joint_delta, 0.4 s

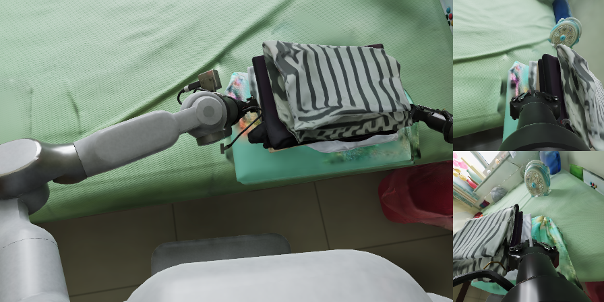R joints -57 18 0 68 88 -25 -33, 503 -495 176, 65 43 -63, 5 -85 -52, 9. L joints -2 -69 60 -88 -135 4 -44, 525 -127 179, 38 -46 -80, 3 -86 51, 10. Camera 116 -14 1152, 29 -2 -96, -8 -100 0

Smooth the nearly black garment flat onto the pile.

R496495498501505493509517 L502498502498494508498518
